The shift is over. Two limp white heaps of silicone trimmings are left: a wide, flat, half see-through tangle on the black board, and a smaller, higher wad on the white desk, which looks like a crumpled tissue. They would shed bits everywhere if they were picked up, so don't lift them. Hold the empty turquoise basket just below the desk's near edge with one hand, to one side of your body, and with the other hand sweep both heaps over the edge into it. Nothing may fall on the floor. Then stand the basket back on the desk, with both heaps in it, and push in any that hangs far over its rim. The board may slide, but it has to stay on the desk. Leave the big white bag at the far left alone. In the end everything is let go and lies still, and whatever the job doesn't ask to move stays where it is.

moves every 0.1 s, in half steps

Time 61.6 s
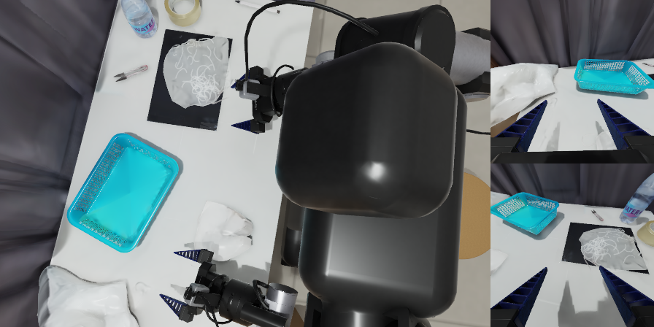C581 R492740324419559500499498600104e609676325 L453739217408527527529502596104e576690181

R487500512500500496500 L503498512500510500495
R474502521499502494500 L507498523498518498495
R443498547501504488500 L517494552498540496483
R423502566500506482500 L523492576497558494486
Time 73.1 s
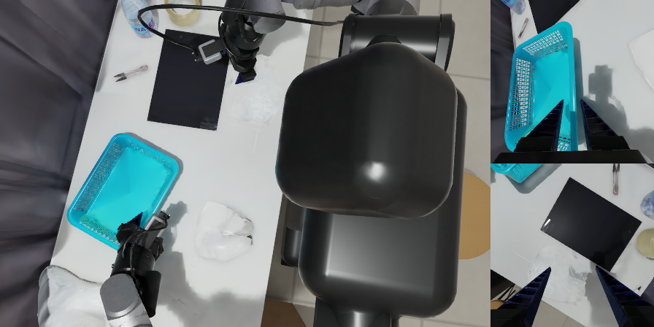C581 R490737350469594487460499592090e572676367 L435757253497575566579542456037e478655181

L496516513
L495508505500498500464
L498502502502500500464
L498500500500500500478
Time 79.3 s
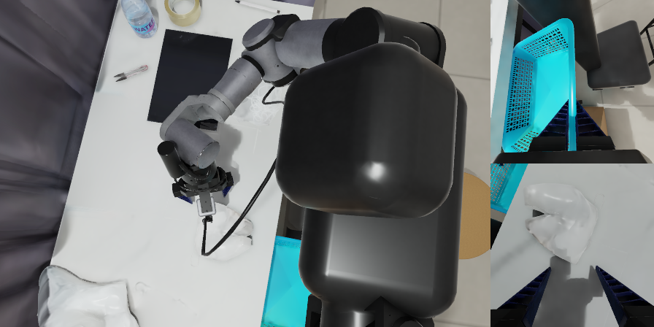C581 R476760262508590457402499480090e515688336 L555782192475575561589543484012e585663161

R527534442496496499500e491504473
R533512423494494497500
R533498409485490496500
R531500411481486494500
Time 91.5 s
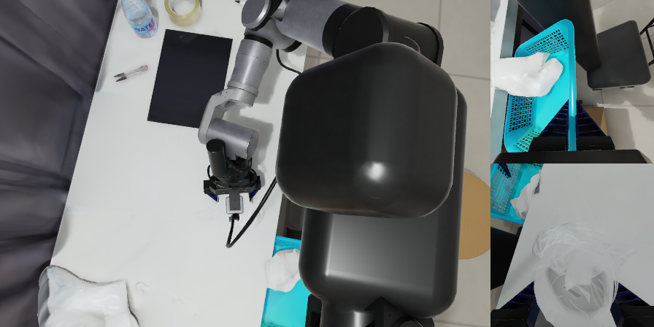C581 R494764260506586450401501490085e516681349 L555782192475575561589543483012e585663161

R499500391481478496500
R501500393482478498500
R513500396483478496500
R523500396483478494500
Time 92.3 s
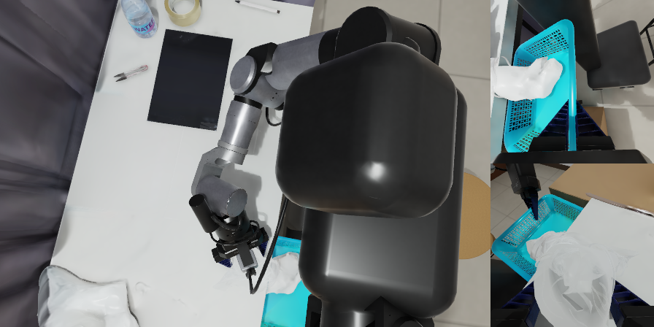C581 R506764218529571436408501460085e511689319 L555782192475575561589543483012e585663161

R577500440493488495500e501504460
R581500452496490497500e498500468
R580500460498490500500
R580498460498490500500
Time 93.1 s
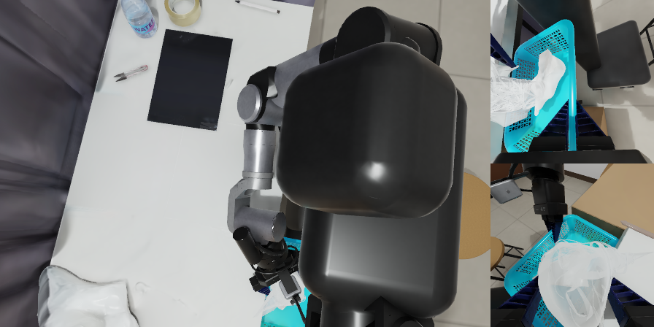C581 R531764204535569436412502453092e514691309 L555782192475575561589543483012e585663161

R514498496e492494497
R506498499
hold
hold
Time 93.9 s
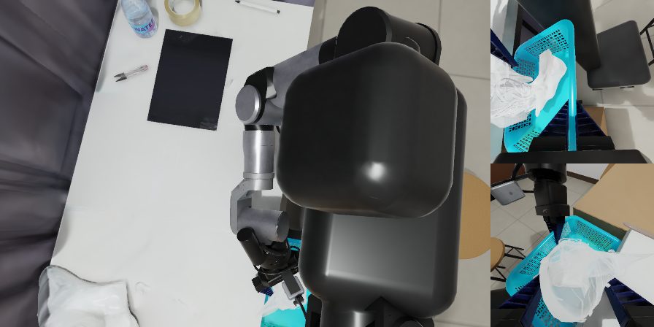C581 R532764204535569436412501453092e514691309 L555782192475575561589543483012e585663161

R500500502500500500512
R501500506500500500512
R490496519500500500507
R481490528
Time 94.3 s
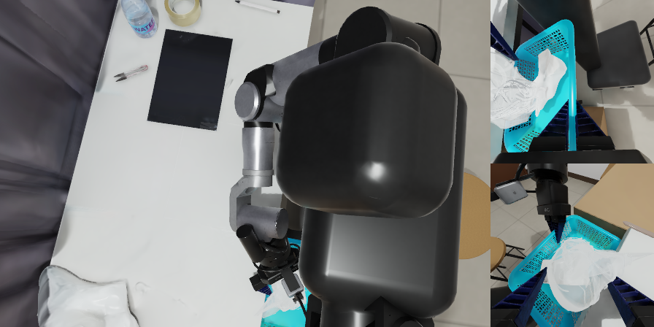C581 R532764205536568436412502453103e513691310 L555782192475575561589543483012e585663161

R467484546
R459478559
R454476566
R455474562
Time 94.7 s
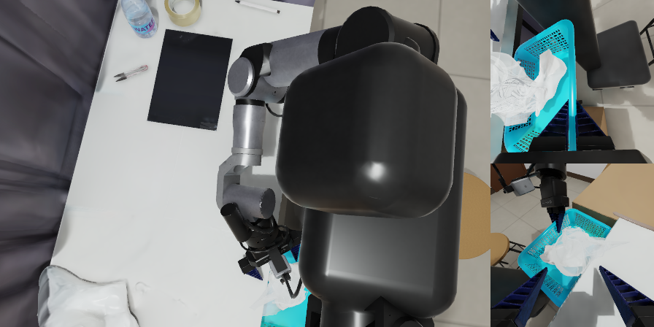C581 R524759218536568436412502453103e509686322 L555782192475575561589543483012e585663161

R450466565e471462558
R444458565e471456560
R452466548
R470476532
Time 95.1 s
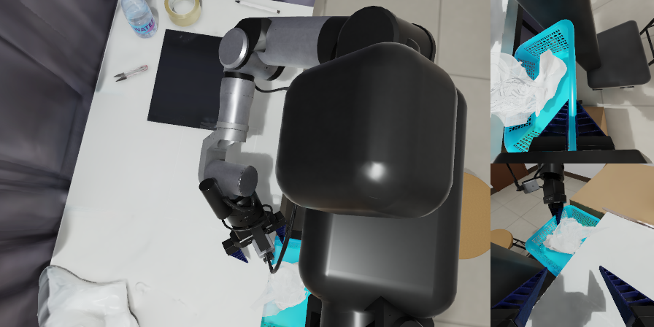C581 R514752229536568436412502453103e505680332 L555782192475575561589543483012e585663161

R488488516
R495498507
R500500502
hold
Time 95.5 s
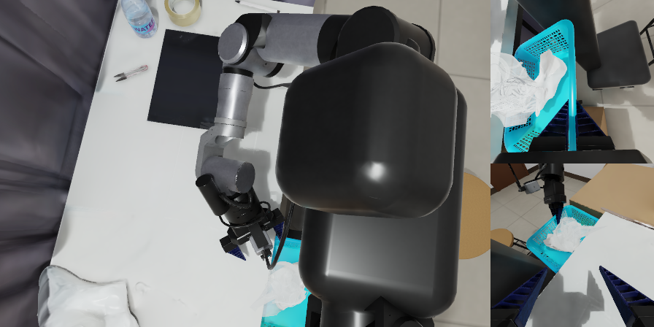C581 R513751230535568436412501453103e504679334 L555782192475575561589543483012e585663161

R490494513 L508500499
R481488527 L516500498
R458470552 L534500496
R445458573 L546500494
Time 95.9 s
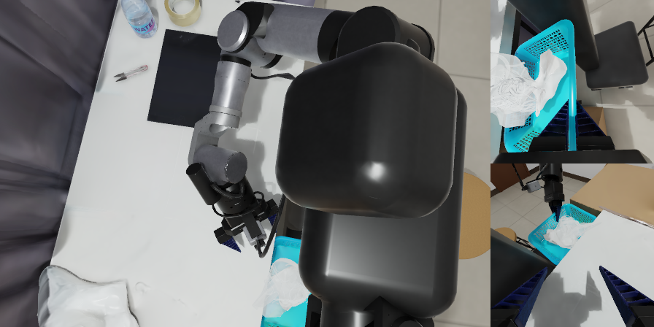C581 R508747238536568436412502452103e504675340 L560782192475575561588543483012e587662162

R430458589504510501500 L545478492
R433464595508520503500 L535456494
R436474601515538504500 L518428496500500502490
R440482604521552505500e545458585 L502414500502500504490
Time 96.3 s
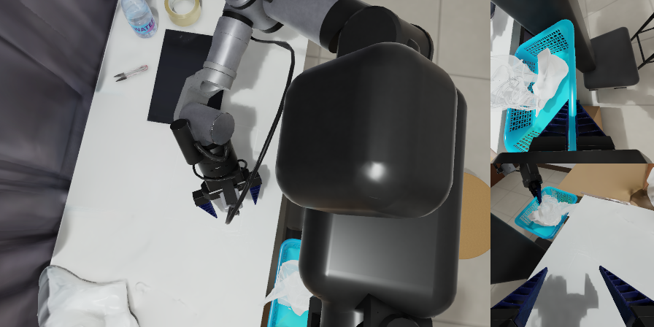C581 R496741255525573436405504468103e507666354 L566774191475575561589543483012e590655162

R446488603523554505500e549462575 L496408500
R452488601521552504500 L498408500500500504490
R458490586517544504500 L478414503
R466494571515536504500 L457422507500502504490
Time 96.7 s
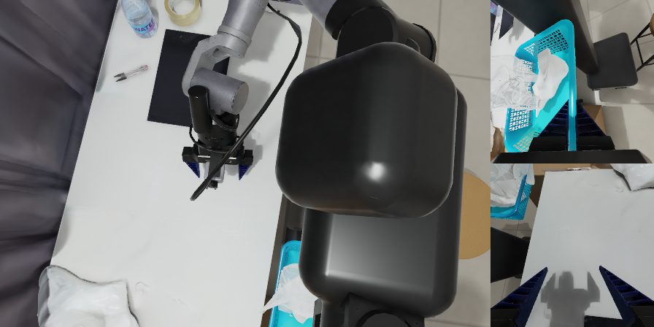C581 R484739277497583445400502509103e516658367 L563754191473574561588545484012e592637160

R477496545510524503500 L421452514
R486498530506514501500 L401478516
R494500515502506502500 L385492518500504502490
R499502508 L386496522e430510440
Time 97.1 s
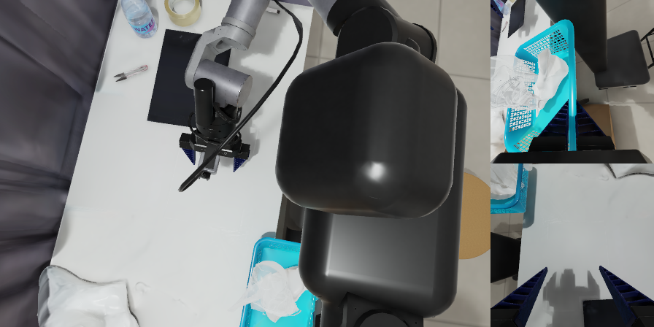C581 R481739283491585449402501518103e518656370 L544750193474575561588545483012e583633152

L390498526
L393498529502504502490
L391498532
L392498536
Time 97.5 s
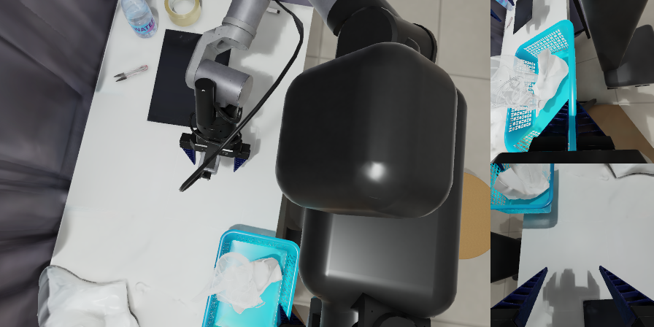C581 R481739283491585449402501518103e518656370 L522751198474574562587545482012e565637142

L396498541502504500490
L396500543
L397500545
L397500545500504500490
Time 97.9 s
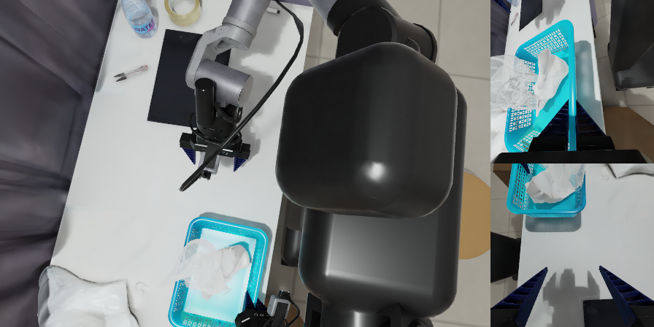C581 R481739283491585449402500518103e518656370 L501751206476574563588544481012e544641137

L418510538
L436522524
L469528512
L484526504
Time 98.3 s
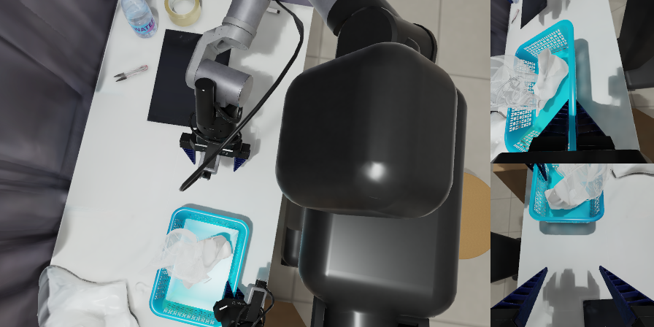C581 R481739283491585449402500518103e518656370 L491755210477574563587544480012e531646137

L498520500
L500512500
L498506502
hold
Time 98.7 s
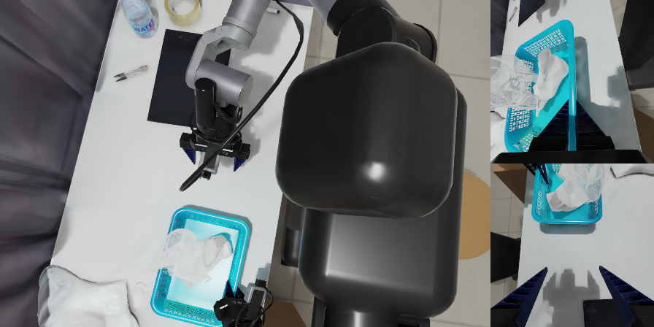C581 R481739283491585449402500518103e518656370 L491757210477574563587544480012e531648138

hold
hold
hold
R488502487498498500500
R477506477494496501500
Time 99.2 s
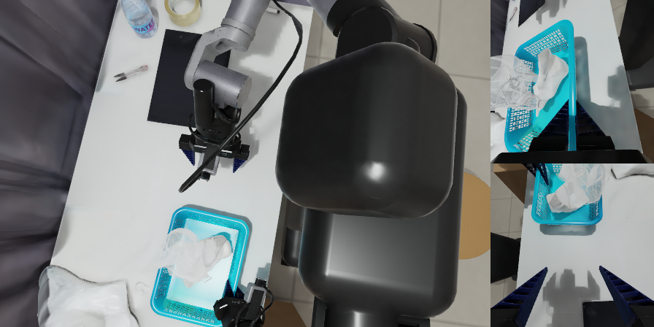C581 R480739281492585448401501517103e517657368 L491757210477574563587544480012e531648138

R448512452488492501486 L500502498
R426518437484490500486 L500502498
R410520426482488500479 L500504498
R406522425480488502487
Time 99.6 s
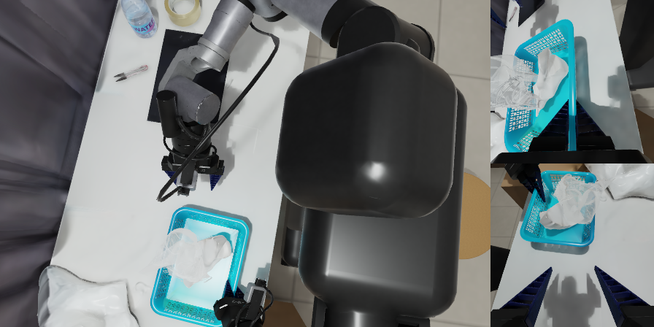C581 R467743267497577437400502507082e509664357 L491758210477574563587545480012e531649138

R411520418480490502481
R419520417480490500487
R452516417482492500492e478548406
R478512420486498500500e496546422
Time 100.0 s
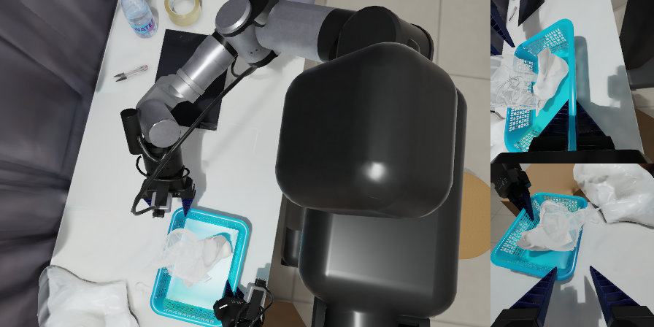C581 R454746250501568427400500499066e502674339 L491758210476574563587545480012e531649138

R508508418488496497500
R518504419488496497500
R525504426488496497500
R528502430490494499500
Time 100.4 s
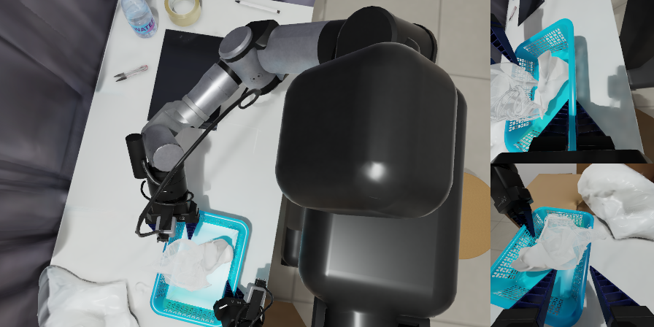C581 R458747234503563422400501497066e504681328 L491758210476574563587545480012e531649138

R528502432490494499500
R530502432490494499500
R526500467492496499513
R522494499492496499513
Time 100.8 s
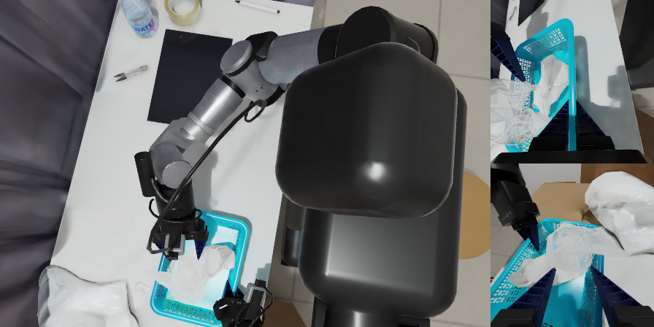C581 R463746224504558419400501495074e506683325 L491758210476574563587545480012e531649138

R514486547500500498516
R511474573506504499509
R509468592512508501507
R519464588512506503500
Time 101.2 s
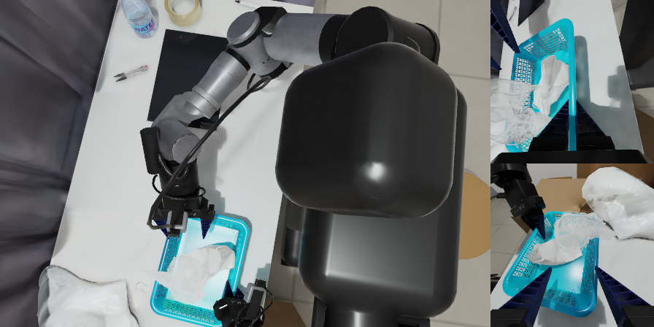C581 R464741240501563422400501500087e508680339 L491758210477574563587545480012e531649138

R519470574512506501500
R518476560510506501500
R513482539506502501500
R507490525
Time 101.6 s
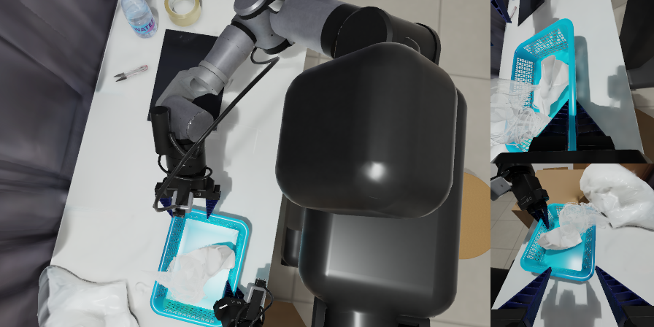C581 R467737251497567426400501504088e511676350 L491758210477574563587545480012e531649138

R503494510
R502498504
hold
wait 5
R487504492498508500494
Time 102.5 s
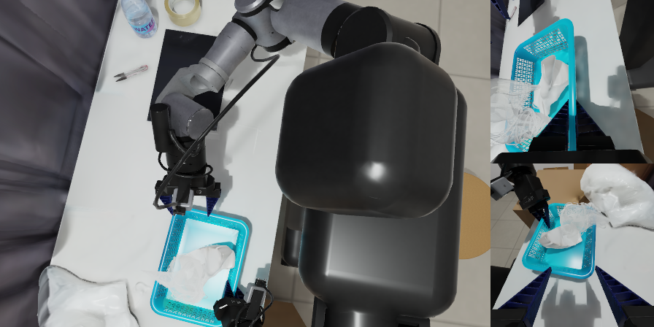C581 R467736252498567426400501504088e511675351 L491758210477574563587545480012e531649138

R472506485494514503494
R442514469488526503472
R416520458482538504475
R403524449479542507460
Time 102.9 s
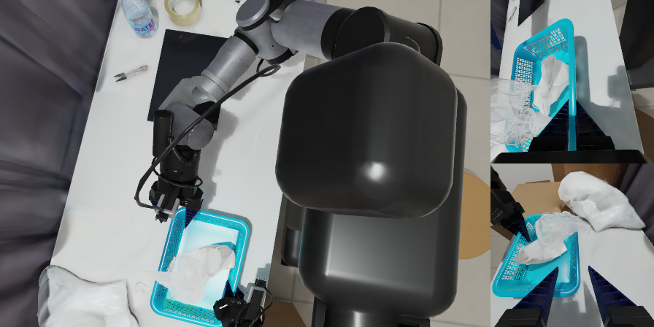C581 R453739244479559422403499525054e512681344 L491758210477574563587545480012e531649138

R401526448479544507472
R412524440481540506465
R425524433483534506478
R445520426487524506484
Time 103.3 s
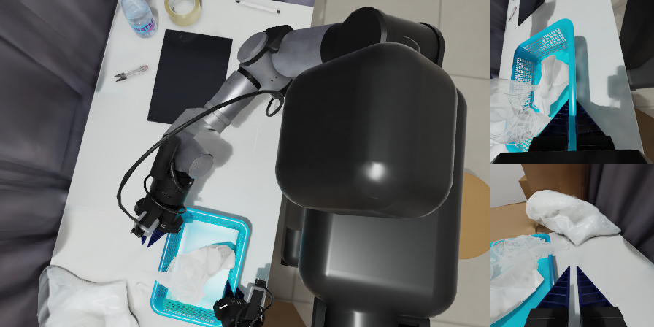C581 R437743231456547423413500549013e513689328 L491758210477574563587545480012e531649138

R459518427489514505494
R469516425491510505495
R475516425493510505500
R513512438496498502495
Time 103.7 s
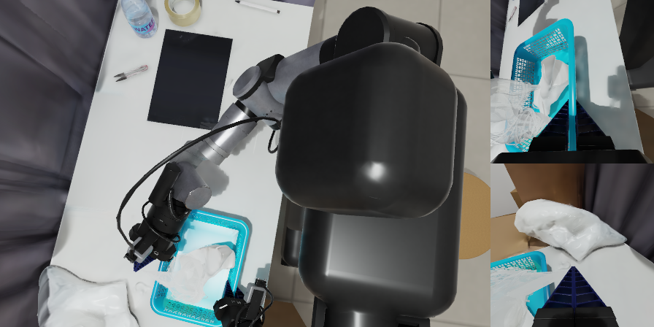C581 R432746216450540423416500555001e512690313 L491758210477574563587545480012e531649138

R543508460500488500500
R560504477502482500500e495496523
R570502481502480500500e496498533
R569500485502480502500
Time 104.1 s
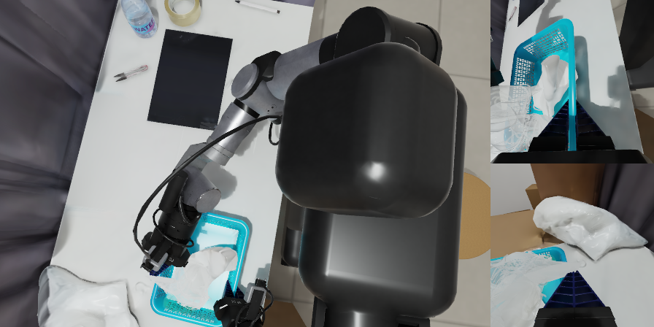C581 R443747211459540418411500545000e511689315 L491758210477574563587544480012e531649138

R570498483502482500500
R571500485502482498500
R573500485502482498500
R542496515504486498500
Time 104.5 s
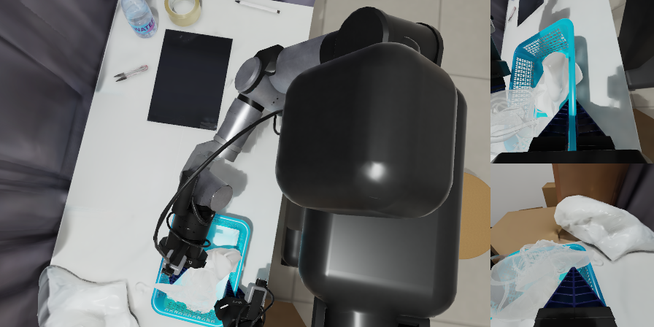C581 R455746209469541415406501535000e513690321 L492758210477574563587544480012e531649138

R515492542504490498500e480478551 L496500500
R501482572508496499514e485472570 L494500501
R500468583512498499510 L496500500
R509460592512498497522
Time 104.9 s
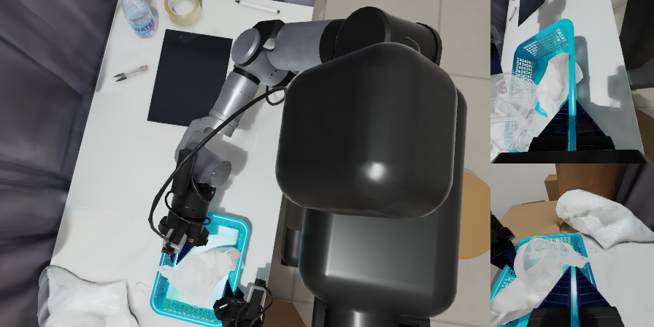C581 R457742224472548417405501532014e511685335 L491758210477574563587545480012e531649138

R516458597512498497514
R520462596514498498523
R517462593514500498515
R516466579510500497517e521470560
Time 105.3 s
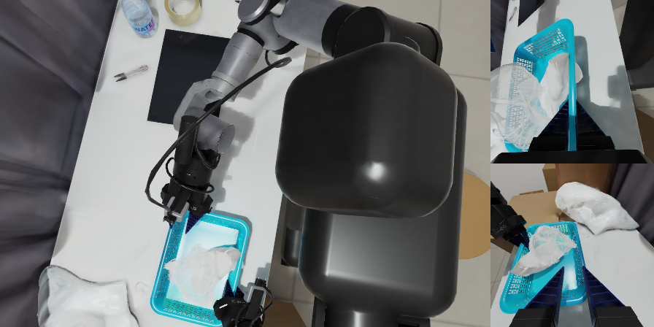C581 R460735244474557422405501532040e514678351 L491758210477574563587545480012e531649138

R512472565508498499510
R507482541506500499509
R503488526
R503494510
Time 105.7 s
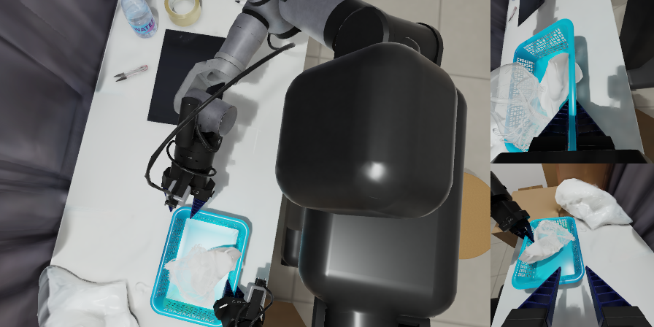C581 R462732252475560424405500532050e516674357 L491758210477574563587545480012e531649138

hold
hold
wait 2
L500500500500500498525
L500500500500500498525
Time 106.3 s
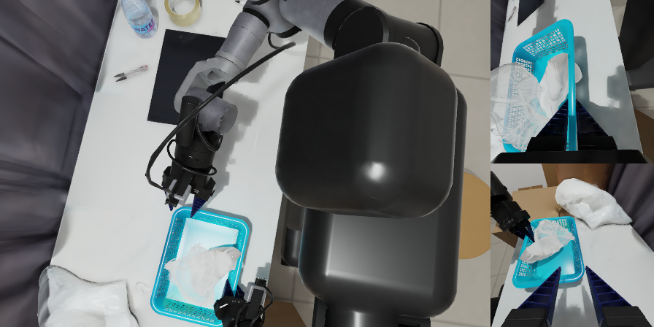C581 R462732253475560424405500532050e517674358 L491758210477574563588544480024e531649138

L498498498500500500520
L498498498500500500505
hold
hold
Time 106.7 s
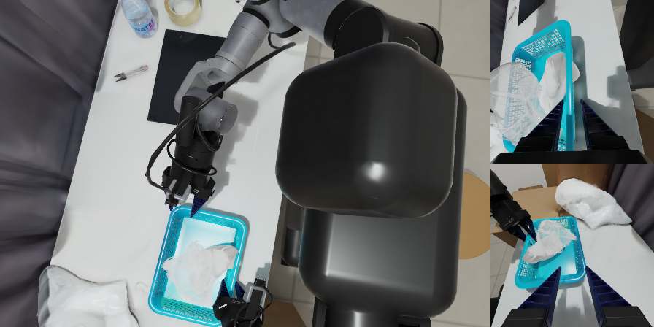C581 R462732253474560424405500532050e517674358 L491758210477574563587544480036e530649138

hold
L505490491
L508480483
L514456466
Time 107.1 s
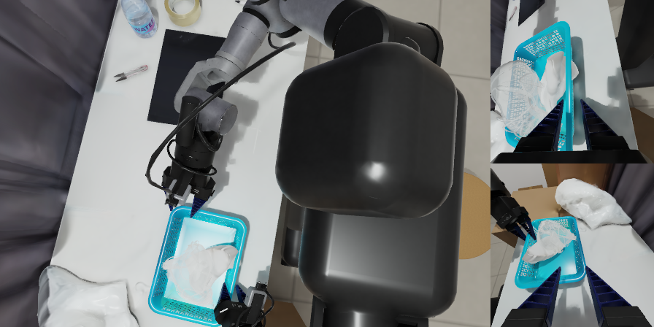C581 R462732253474560424405500532050e517674358 L492755207477575563588544480036e533645137

L518438451
L518440451
L515450460
L511466472
